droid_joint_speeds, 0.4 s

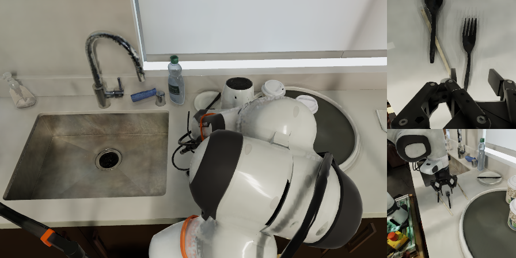R joints 18 -25 -38 -160 -24 139 106, 350 -105 63, 0 0 -100, 96 -27 0, 51. Camera -241 36 913, 65 -2 -76, -4 -100 0

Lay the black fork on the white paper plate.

[0.10, 0.24, -0.12, -0.04, 0.06, 0.27, -0.08, 0.70]
